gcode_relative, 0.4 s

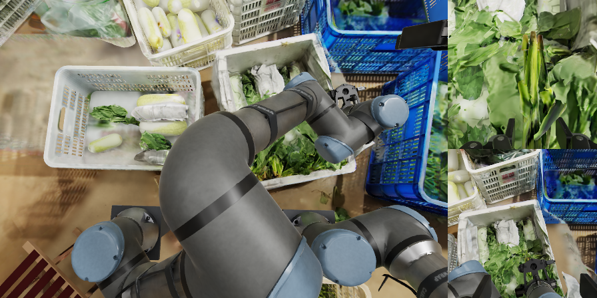R 382 -324 792, 47 2 -88, 2 -100 -1, 87. L 369 -344 341, 17 6 -98, 23 -97 -2, 45. Camera 150 -14 1129, 16 2 -99, 2 -100 -1

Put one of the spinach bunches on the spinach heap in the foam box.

T2 G91 G1 X0.5 Y1.1 Z-7.1 A-0.2 B0.2 C0.2 S44.6
